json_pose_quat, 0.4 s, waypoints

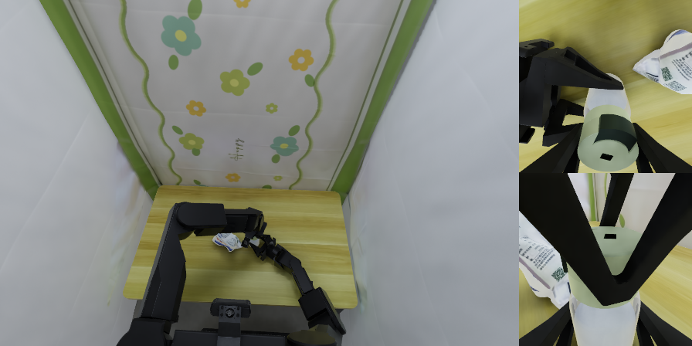R 490 -29 42, 58 81 -8, 82 -58 0, 52. L 489 -28 96, 0 1 -100, 33 95 1, 45. Camera -43 -70 1219, 62 2 -78, 4 -100 1
{"right": {"position": [0.490, -0.029, 0.042], "rotation": [0.313, -0.653, -0.337, -0.602], "gripper": 0.052}, "left": {"position": [0.489, -0.028, 0.096], "rotation": [0.002, 0.166, 0.986, 0.003], "gripper": 0.045}}

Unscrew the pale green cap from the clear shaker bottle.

{"right": {"position": [0.491, -0.030, 0.043], "rotation": [0.313, -0.653, -0.336, -0.603], "gripper": 0.012}, "left": {"position": [0.490, -0.028, 0.097], "rotation": [0.002, 0.072, 0.997, 0.004], "gripper": 0.000}}
